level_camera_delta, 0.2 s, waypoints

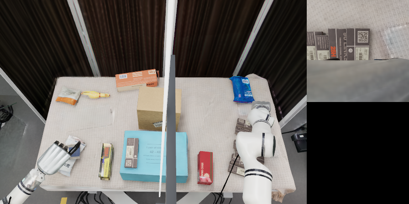R 466 1142 542, -25 95 -19, 32 26 91, 67, tips -21 80 131, -34 135 145, -31 76 88, -43 78 70, -59 76 60. L -334 994 344, 35 76 55, 68 -61 41, 86, tips 2 72 139, 15 144 149, 19 75 87, 34 77 76, 49 78 63. Camera 1200, -1 87 49, 100 1 0

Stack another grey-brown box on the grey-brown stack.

R501505500499502500506t500500500i500500500m500500500 L500500500500500500503t500500500i500500500m500500500
